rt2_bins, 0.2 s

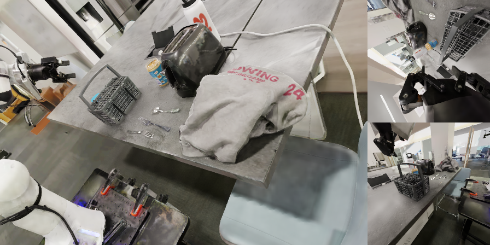R 487 350 292, 66 -53 -54, -3 69 -72, 88. Camera 133 -737 509, 39 70 -60, 48 -71 -52

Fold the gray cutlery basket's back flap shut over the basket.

1 128 128 128 128 128 128 0
